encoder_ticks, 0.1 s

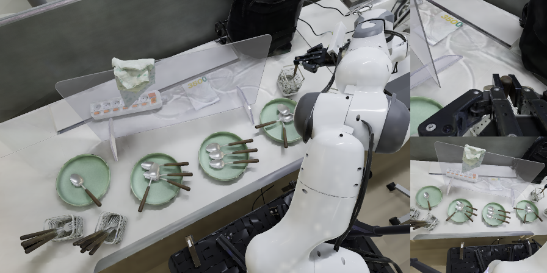R joints -37 53 -27 -75 78 95 53, 576 -462 199, 63 53 -57, 64 -77 -1, 15. Camera 138 173 1039, 34 -17 -92, -45 -89 0
1629,2656,1746,1189,2932,3127,2651,15

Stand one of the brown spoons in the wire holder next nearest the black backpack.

1626,2661,1747,1196,2933,3127,2648,0
